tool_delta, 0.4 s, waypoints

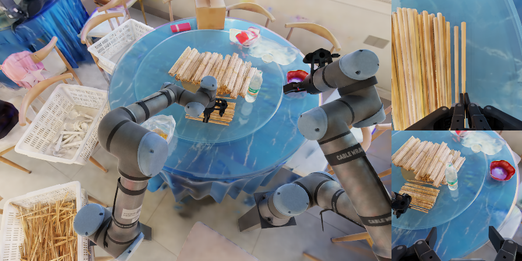R 386 646 545, -6 88 47, 100 3 7, 88. L 47 1013 647, 0 100 0, -21 0 -98, 5. Camera 1063, -1 87 50, 100 2 0

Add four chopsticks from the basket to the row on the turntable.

L500500498500500500515
